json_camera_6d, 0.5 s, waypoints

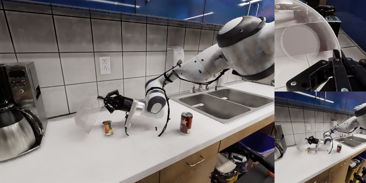R -187 33 670, -94 -25 -23, 31 -92 -25, 3. Camera 423, 0 -95 -30
{"arm": {"position": [-0.187, 0.033, 0.670], "rotation": [0.149, 0.311, -0.939, 0.307, -0.917, -0.255], "gripper": 0.003}}

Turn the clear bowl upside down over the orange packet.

{"arm": {"position": [-0.186, 0.044, 0.681], "rotation": [0.134, 0.295, -0.946, 0.309, -0.919, -0.243], "gripper": 0.001}}
